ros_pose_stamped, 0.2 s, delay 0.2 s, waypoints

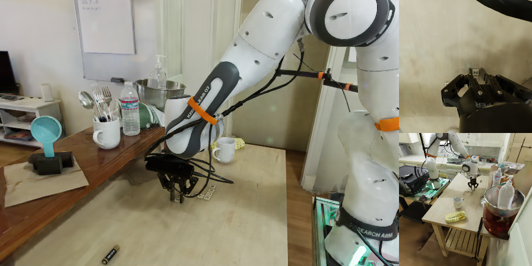R 525 45 15, 1 0 -100, 100 10 1, 31. Camera 209 639 517, 36 -86 -37, -92 -40 4
pose: {position: {x: 0.5253, y: 0.0452, z: 0.0146}, orientation: {x: 0.672, y: 0.740, z: 0.004, w: 0.003}}
gripper: {position: 0.0311}

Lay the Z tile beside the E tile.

pose: {position: {x: 0.5179, y: 0.0110, z: 0.0789}, orientation: {x: 0.673, y: 0.740, z: 0.005, w: 0.002}}
gripper: {position: 0.0308}
